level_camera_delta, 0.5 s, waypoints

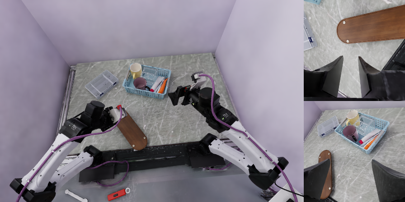R 116 649 399, -51 26 82, 85 30 43, 88. L -225 752 296, 36 78 51, 47 32 -82, 35. Camera 940, -1 88 47, 100 2 0

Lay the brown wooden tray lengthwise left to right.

L514554461485571532499
